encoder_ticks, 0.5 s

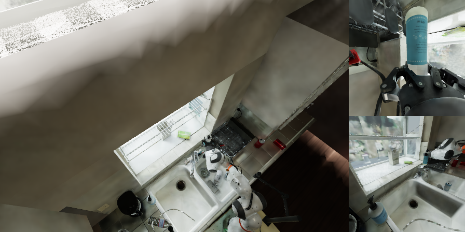R joints -3 4 -13 -117 -134 154 143, 692 -231 230, 79 -58 -20, 59 81 1, 59. Camera 271 438 1754, 45 -30 -84, -56 -83 0
2012,2095,1900,713,521,3797,3673,59

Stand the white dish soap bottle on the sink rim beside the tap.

2016,2147,1909,703,455,3747,3757,19
